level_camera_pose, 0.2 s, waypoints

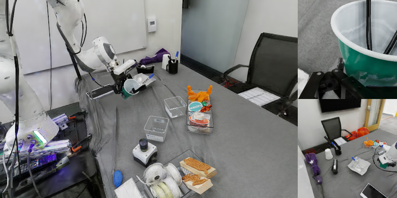R -159 519 817, 37 91 -16, -60 11 -79, 74. Camera 611, -4 57 82, 100 7 0
R460630454537591484440511421074

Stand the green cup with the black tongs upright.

R466630448549583474439511422073
